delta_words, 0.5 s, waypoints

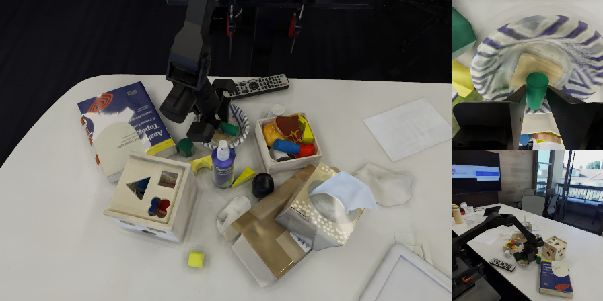R -8 662 406, 36 92 -14, 36 0 93, 24. Camera 693, 0 89 45, 100 0 0

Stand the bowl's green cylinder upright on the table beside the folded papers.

R right 20 up 142 away 68 tipaway 0 close 24
